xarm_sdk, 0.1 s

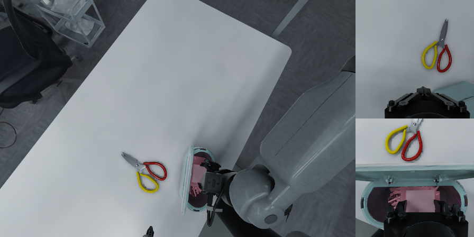R 324 -52 107, 18 11 -98, 51 -86 0, 60. L 357 163 178, 15 -23 -96, 31 -91 27, 0. Camera 436 -37 762, 12 -18 -98, -77 -63 2
right.set_servo_cartesian([323.8, -52.1, 106.7, -179.8, -12.0, 30.7])
right.set_gripper_position(574)
left.set_servo_cartesian([357.3, 162.9, 178.4, 164.6, -3.7, 19.6])
left.set_gripper_position(0)

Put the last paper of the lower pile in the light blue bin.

right.set_servo_cartesian([327.0, -50.8, 83.2, -179.9, -11.8, 30.8])
right.set_gripper_position(468)
left.set_servo_cartesian([357.1, 163.0, 178.2, 164.6, -3.7, 19.6])
